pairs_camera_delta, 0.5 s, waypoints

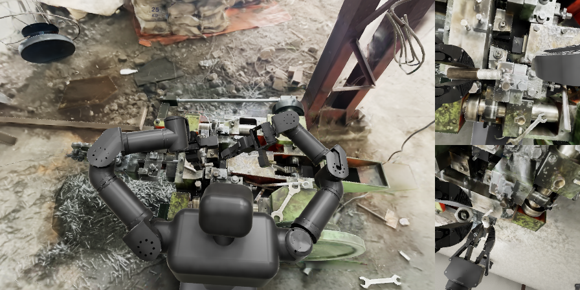R 37 49 1160, -77 42 49, -58 -12 -81, 26. L -85 100 1188, 19 56 81, 5 82 -58, 22. Camera 1173, 1 -55 -84

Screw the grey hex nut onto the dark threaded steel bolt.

R: position x=-2 y=-1 z=-2 rotation rx=+11.5 ry=-6.0 rz=-2.4 grip=-26 | L: position x=+12 y=-23 z=+1 rotation rx=+0.6 ry=+5.2 rz=+5.4 grip=-22
